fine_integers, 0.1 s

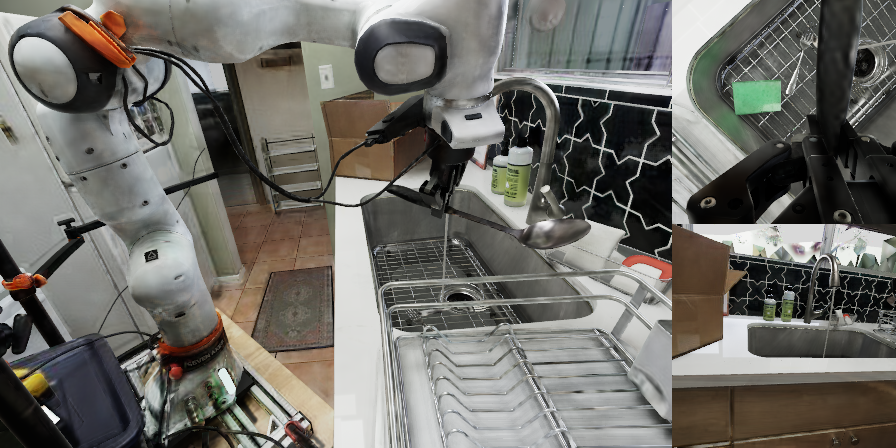R 379 -355 451, 20 22 -95, 98 4 21, 16. Camera -119 -630 707, 60 67 -44, 70 -70 -12
37925,-35522,45076,-21232,-22552,-4725,1631

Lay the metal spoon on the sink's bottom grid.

40182,-32230,43351,-22007,-22098,-4408,44
